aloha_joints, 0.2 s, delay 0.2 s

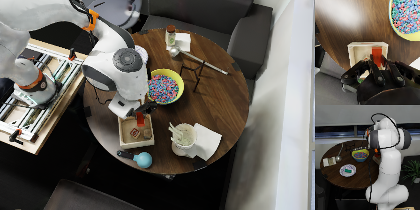R joints 1 6 -2 -120 0 127 60, 568 -14 93, 1 0 -100, 88 48 1, 28. Camera 738 -277 817, -15 41 -90, 93 36 1
[0.010, 0.101, -0.038, -2.088, -0.001, 2.212, 1.041, 0.32]

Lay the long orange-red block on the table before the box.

[0.012, 0.077, -0.037, -2.057, -0.007, 2.141, 1.051, 0.00]
